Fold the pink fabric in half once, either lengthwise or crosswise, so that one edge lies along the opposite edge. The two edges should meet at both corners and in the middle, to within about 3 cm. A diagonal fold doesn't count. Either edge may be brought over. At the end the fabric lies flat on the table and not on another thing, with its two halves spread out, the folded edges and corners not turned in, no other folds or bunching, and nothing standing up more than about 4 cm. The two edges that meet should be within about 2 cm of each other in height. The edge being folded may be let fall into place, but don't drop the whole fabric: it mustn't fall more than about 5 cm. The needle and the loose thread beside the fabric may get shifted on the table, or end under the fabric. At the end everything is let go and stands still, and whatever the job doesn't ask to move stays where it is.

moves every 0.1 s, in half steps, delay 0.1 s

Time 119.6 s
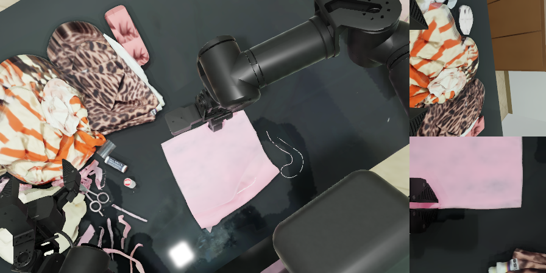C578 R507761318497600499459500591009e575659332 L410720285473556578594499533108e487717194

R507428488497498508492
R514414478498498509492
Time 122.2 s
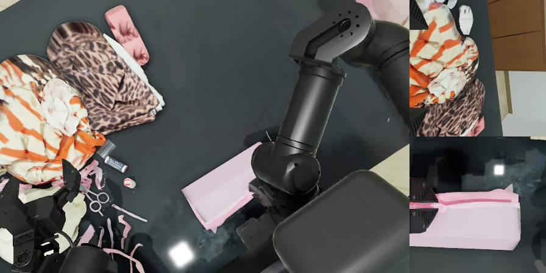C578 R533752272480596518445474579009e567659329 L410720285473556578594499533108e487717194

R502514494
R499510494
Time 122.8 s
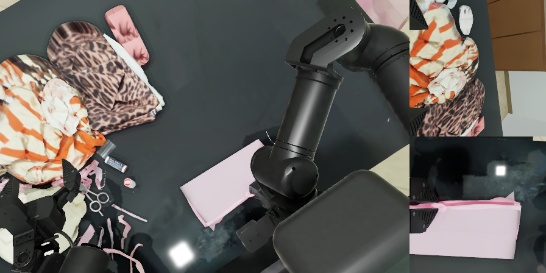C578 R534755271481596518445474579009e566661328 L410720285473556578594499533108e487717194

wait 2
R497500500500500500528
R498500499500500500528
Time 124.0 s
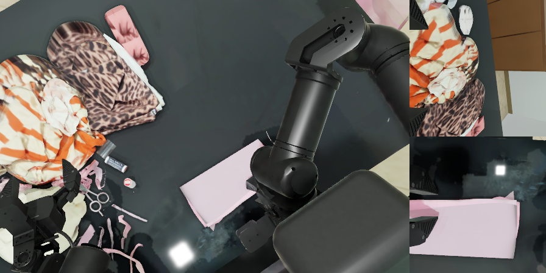C578 R534754271481596518445474579039e566660329 L410720285473556578594499533108e487717194

R516428538500498503540
R528424562500498503540
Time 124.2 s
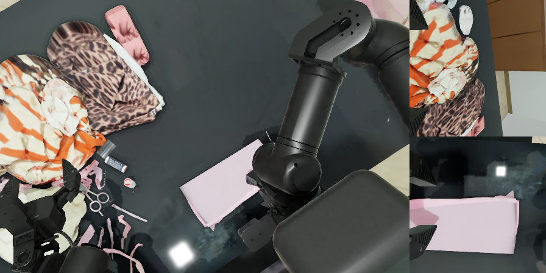C578 R535748272481597518445474579068e568656331 L410720285473556578594499533108e487717194

R529446560502500501534e564428534
R519468545502500501524e545450520
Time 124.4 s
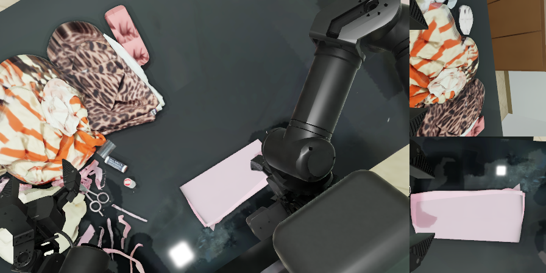C578 R538742278481597518445474579090e575649334 L410720285473556578594499533108e487717194

R516482532501500498512
R515488527
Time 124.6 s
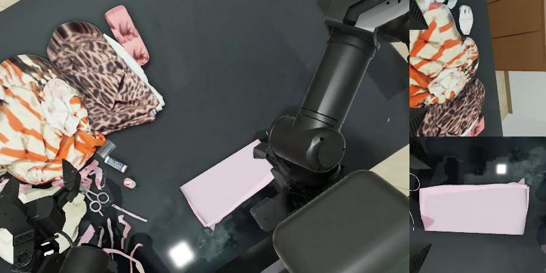C578 R539739282480596518445474580107e579645336 L410720285473556578594499533108e487717194

R510490520
R511492516
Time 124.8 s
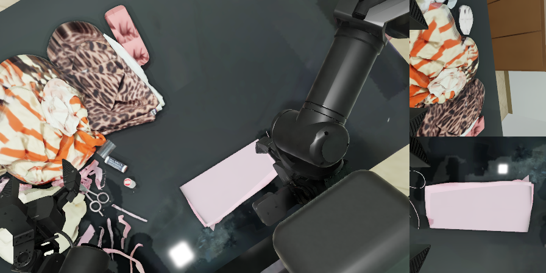C578 R541738284481597518445474580108e582643337 L410720285473556578594499533108e487717194

R507492513
R507494513
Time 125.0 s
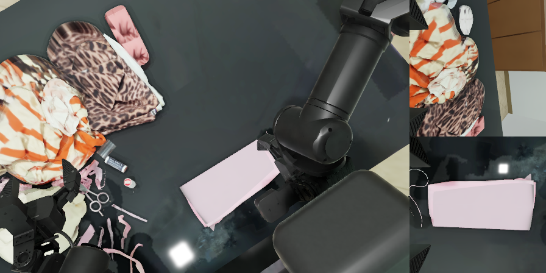C578 R541737285481597518445474580108e584642337 L410720285473556578594499533108e487717194

R507494513
R509494514
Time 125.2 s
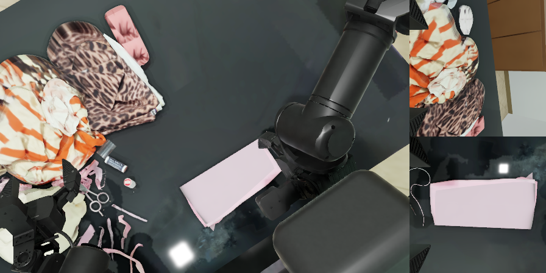C578 R542737287481597518445474580108e585642338 L410720285473556578594499533108e487717194

R506496509
R502498504
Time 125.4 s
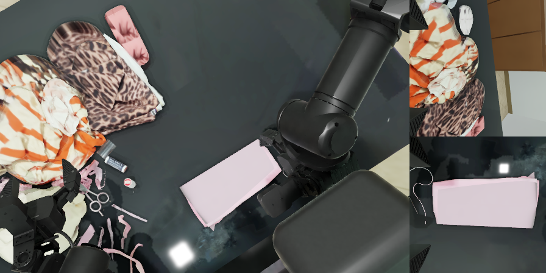C578 R542736288481597518445474580108e587641338 L410720285473556578594499533108e487717194

hold
hold
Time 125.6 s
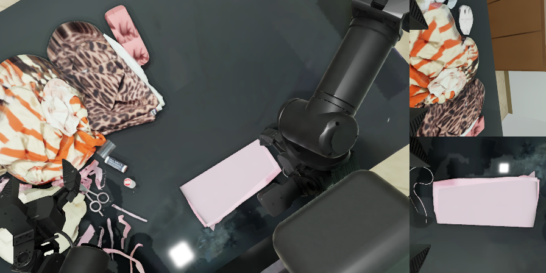C578 R542736288481596518445474580108e587641338 L410720285473556578594499533108e487717194

hold
hold
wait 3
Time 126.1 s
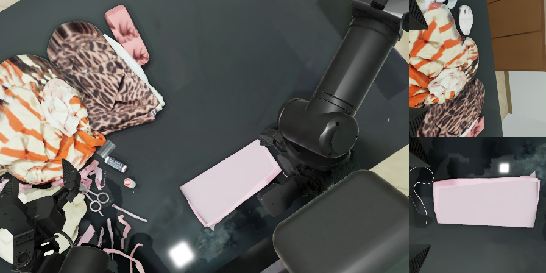C578 R543736288481596518445474580108e587641338 L410720285473556578594499533108e487717194

hold
hold
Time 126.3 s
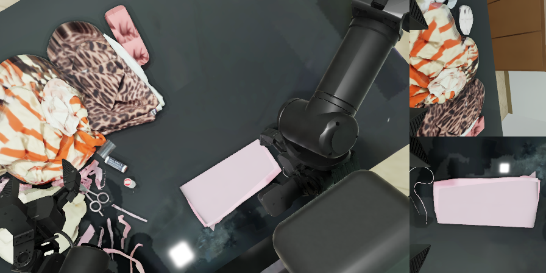C578 R543736288481596518445474579108e587641338 L410720285473556578594499533108e487717194

hold
hold
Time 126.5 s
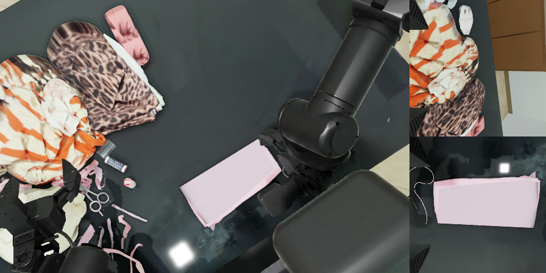C578 R543736288481596518445474579108e587641338 L410720285473556578594499533108e487717194

hold
hold
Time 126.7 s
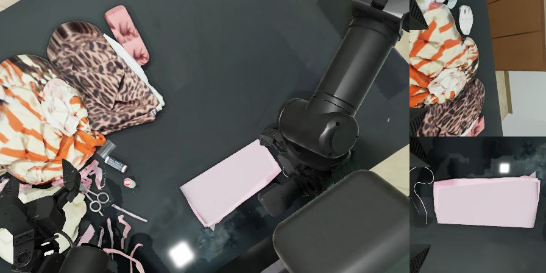C578 R543736288481596518445474579108e587641338 L410720285473556578594499533108e487717194

hold
hold
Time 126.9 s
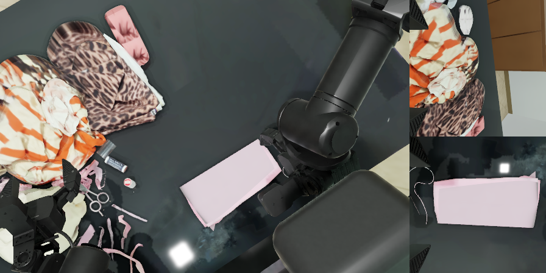C578 R543736288481596518445474579108e587641338 L410720285473556578594499533108e487717194

done
